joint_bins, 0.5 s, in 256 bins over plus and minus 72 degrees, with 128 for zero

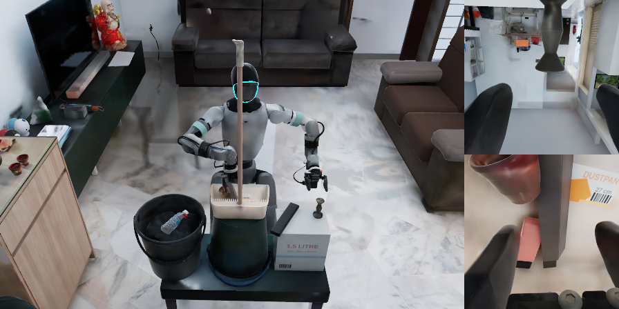R joints -66 -54 62 -12 -30 -36 74, 248 -79 816, 18 10 -98, -14 99 8, 55. L joints -10 71 -73 21 95 60 9, 259 294 793, 97 -14 -19, 14 99 -1, 67. Camera 1514 -216 1900, -81 8 -58, 10 99 0

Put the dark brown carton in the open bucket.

131 138 134 133 118 133 129 213 128 128 128 128 128 128 128 227
